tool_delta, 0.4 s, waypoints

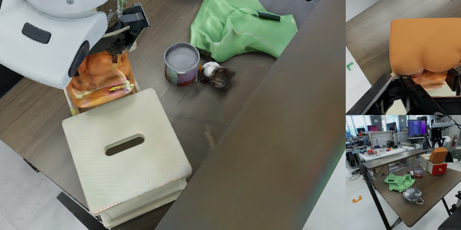R -108 383 272, -15 96 25, 92 4 40, 49. Camera 562, 0 89 45, 100 0 0

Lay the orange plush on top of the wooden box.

R506495473497460488462
